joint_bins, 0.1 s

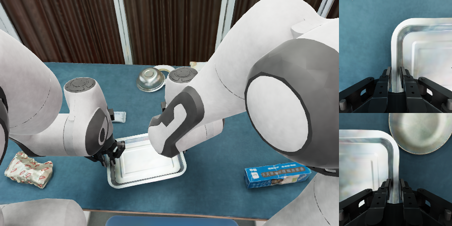R joints 25 2 6 -155 0 158 -29, 352 -42 72, 1 0 -100, 25 -97 0, 16. L joints 11 -13 -28 -171 -18 156 -57, 296 185 73, -4 -1 -100, 22 -97 0, 16. Camera -113 -39 819, 63 4 -77, 4 -100 -2

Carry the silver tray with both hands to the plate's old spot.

123 127 123 127 129 128 118 0 129 135 120 136 135 127 115 1
